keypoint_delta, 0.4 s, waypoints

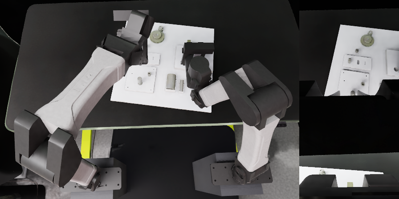R 149 717 484, 0 7 100, 100 1 0, 9. L -52 624 374, -4 77 64, 100 2 3, 34. Camera 786, 0 94 35, 100 0 0

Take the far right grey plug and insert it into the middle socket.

R474489463502486500484485501 L553495538495505494504506493
